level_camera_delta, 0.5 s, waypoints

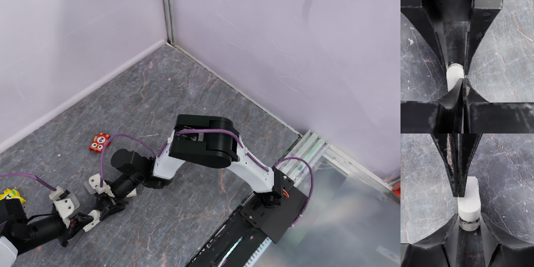R -293 783 172, -74 24 -63, -65 -1 76, 27. L -304 744 150, 64 57 52, 64 -3 -76, 0. Camera 805, 1 87 50, 100 -1 0

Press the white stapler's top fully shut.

R500501500500500500485 L498519510502499502500
